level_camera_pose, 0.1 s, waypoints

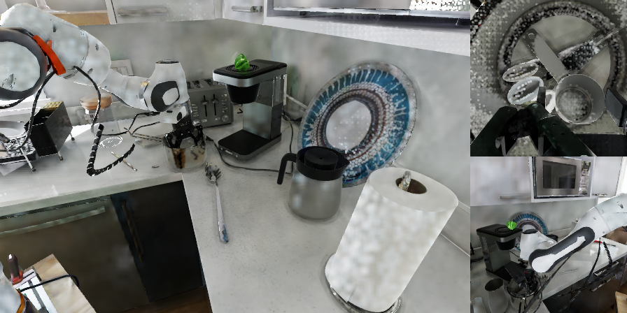R -196 491 849, 5 99 10, 88 -9 46, 64. Camera 548, -1 52 85, 100 3 0
R451623462505599510588491546064

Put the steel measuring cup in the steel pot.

R451622461505599510588491546063
